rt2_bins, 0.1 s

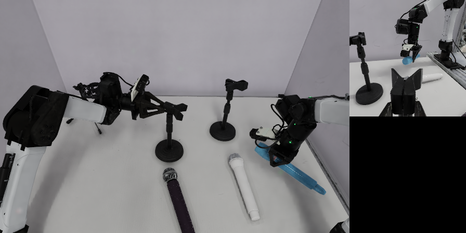R 293 -332 86, 11 9 -99, -78 63 -3, 38. L 412 49 211, -23 -97 0, -97 23 2, 27. Camera -182 8 680, 76 0 -65, 0 -100 1

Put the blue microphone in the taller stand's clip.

0 132 142 140 143 114 125 255 128 128 128 128 128 128 255
